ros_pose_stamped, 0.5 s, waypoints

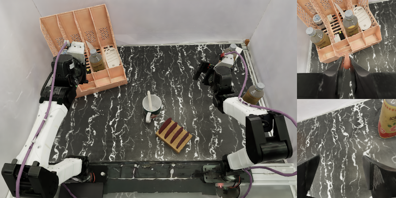R 430 -245 153, 95 3 -30, -7 -95 -30, 91. L 356 294 276, 91 4 -42, -3 -99 -16, 12. Camera -178 -3 938, 51 3 -86, 0 -100 -3
right_pose: {position: {x: 0.4300, y: -0.2453, z: 0.1528}, orientation: {x: -0.797, y: 0.117, z: -0.583, w: 0.104}}
right_gripper: {position: 0.0910}
left_pose: {position: {x: 0.3561, y: 0.2935, z: 0.2764}, orientation: {x: -0.840, y: 0.056, z: -0.536, w: 0.060}}
left_gripper: {position: 0.0116}

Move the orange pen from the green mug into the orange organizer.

right_pose: {position: {x: 0.4300, y: -0.2453, z: 0.1530}, orientation: {x: -0.797, y: 0.117, z: -0.583, w: 0.104}}
left_pose: {position: {x: 0.3975, y: 0.3953, z: 0.2267}, orientation: {x: -0.840, y: -0.033, z: -0.537, w: 0.065}}
left_gripper: {position: 0.0000}
